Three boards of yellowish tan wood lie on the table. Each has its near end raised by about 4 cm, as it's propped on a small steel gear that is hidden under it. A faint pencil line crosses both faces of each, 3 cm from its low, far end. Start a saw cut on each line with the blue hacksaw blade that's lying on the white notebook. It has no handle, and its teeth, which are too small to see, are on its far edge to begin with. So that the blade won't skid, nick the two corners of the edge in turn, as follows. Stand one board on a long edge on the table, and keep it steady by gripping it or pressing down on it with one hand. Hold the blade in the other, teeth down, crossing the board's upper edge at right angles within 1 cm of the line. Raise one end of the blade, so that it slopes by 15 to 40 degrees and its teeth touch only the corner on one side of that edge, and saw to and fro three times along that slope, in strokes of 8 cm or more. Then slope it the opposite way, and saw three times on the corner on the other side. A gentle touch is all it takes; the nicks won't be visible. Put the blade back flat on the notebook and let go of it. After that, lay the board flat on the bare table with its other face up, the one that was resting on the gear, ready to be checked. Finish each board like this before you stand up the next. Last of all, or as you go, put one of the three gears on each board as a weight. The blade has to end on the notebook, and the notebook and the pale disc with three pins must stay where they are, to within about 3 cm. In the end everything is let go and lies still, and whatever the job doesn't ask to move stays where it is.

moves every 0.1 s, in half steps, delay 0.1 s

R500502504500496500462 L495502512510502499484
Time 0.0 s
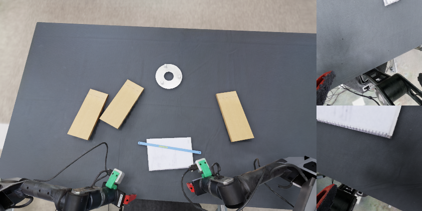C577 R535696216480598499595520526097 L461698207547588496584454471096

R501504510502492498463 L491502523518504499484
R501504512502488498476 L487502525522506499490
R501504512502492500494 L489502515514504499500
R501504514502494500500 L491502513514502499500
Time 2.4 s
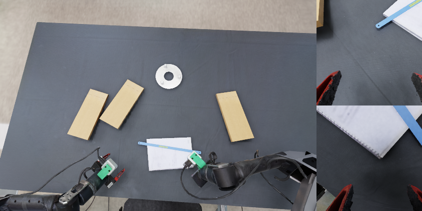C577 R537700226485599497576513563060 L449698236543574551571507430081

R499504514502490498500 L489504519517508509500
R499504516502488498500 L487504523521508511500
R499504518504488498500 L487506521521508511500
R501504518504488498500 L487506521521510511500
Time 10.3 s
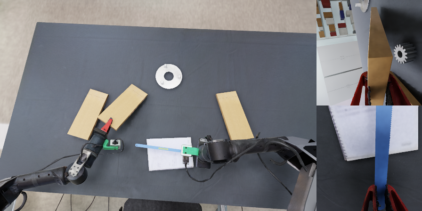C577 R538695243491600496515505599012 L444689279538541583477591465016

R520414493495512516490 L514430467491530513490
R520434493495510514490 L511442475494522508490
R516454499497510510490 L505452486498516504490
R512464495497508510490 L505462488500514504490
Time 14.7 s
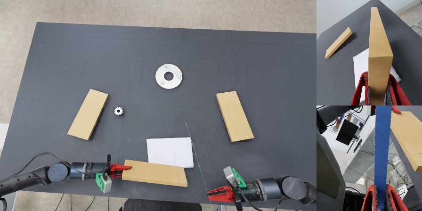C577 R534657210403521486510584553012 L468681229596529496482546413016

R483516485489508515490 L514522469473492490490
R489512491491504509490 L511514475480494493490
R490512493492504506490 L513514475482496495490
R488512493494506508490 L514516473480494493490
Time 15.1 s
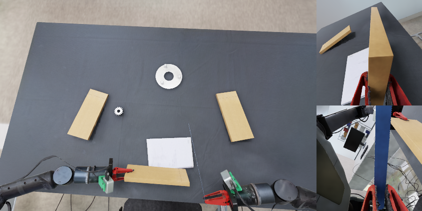C577 R531659207402513488506587548012 L469684226597524498489537408016

R485516491491508511490 L516520471477492491490
R490512493493504508490 L512514471482494493490
R490516495494504506490 L512514471482496495490
R490520497496504506490 L514516471480494493490
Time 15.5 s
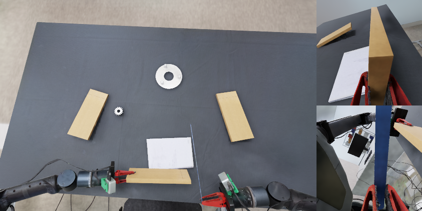C577 R529662206401506492502589545012 L471688223598521502497525403016

R490524495493504508490 L516520471478494493490
R490520497494504506490 L514516469480496493490
R492522496494504504490 L514514473484498495490
R494524498496502504490 L513514475484498495490
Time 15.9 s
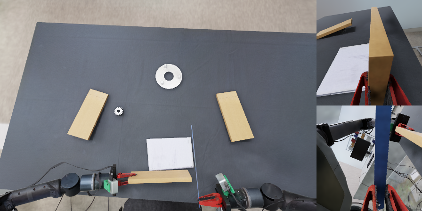C577 R528666205400502494500591542012 L472692221598520505502516401016

R494530500496502504490 L513516477486498495490
R492528500498502506490 L513516475486498495490
R494520498 L513510477490500495490
R494520500498502502490 L511508479492500496490
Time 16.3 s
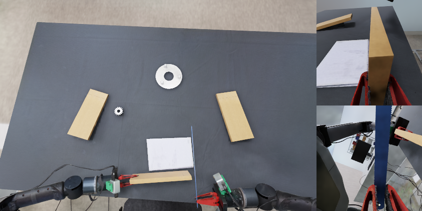C577 R527672204400500496499592540012 L473697219598520507505508400016

R496524502 L511508481492500496490
R496530502498502502490 L511508483494502494490
R496528500 L511508483494502494490
R496526500 L511506481494502494490
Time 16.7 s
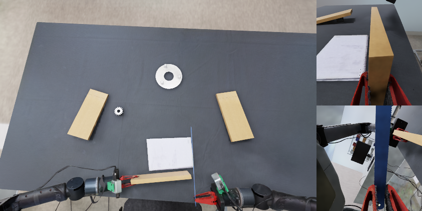C577 R526677204400499498499592539012 L473701218597521508507505400016

R496522502498500504490 L513502481494502492490
R496514504 L511498483496502492490
R496512502 L511496485496502494490
R498514502 L509496485498504494490
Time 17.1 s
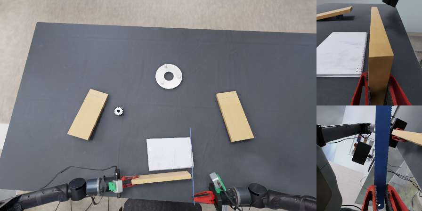C577 R526682204400498498497592538012 L473703217597521508508503400016

R498516504 L507498488498504494490
R498514504 L507500490
R498512502 L507502490
R498510502 L507502490
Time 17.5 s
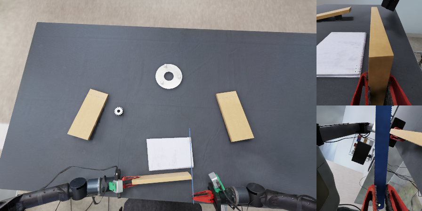C577 R526685203400498498497592538012 L474704217598520507507502400016

R498508504 L505502490
R498508504 L505502490
R498508504 L503502490
R498506504 L503504490
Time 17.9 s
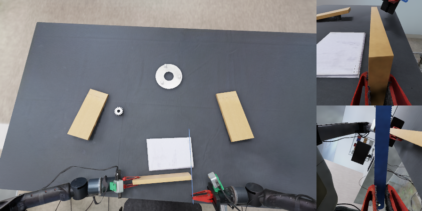C577 R526687203400498498497592538012 L474705217598519507507502400016

R498506504 L503504490
R498506504 L503504490
R498506504 L503506490
R498504504 L503508490
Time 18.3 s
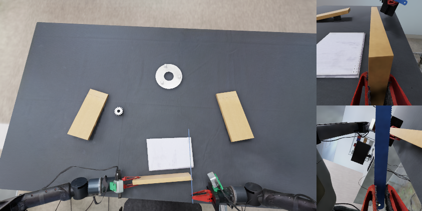C577 R526689203400498498497592538012 L474705216598518507506502400016

R498504504 L503508490
R500506504 L503510490
R500506504 L503512490
R498506504 L503514490
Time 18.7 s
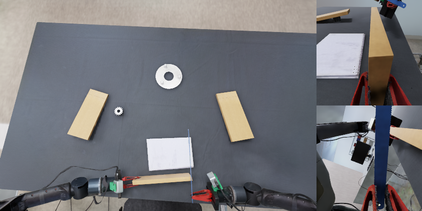C577 R526690203400498498497593538012 L474705216598517506506502400016

R498504504 L503514490
R498502504 L503514490
R498500504 L501514490
R498498504 L501514490
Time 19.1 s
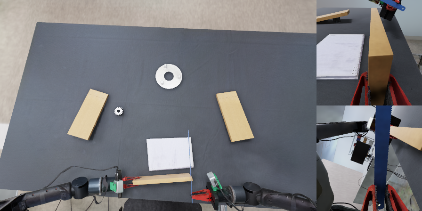C577 R526691203400498498497593538012 L475705216598517506506502400016

R498498504 L502514492
R498498504 L501514490
R500498504 L501514490
R500498504 L502514492
L502514492
R493500510500500500508 L502514492
R483502519498500498500 L500514492
R477502523 L502514492
R477502523496500500500 L501514490
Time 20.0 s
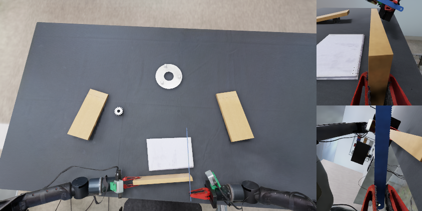C577 R523691206400498498497593537012 L475705216598516506506502400016

R481502521 L501514490
R489512515 L500514492
R495518512 L500514492
R496516508 L500514492
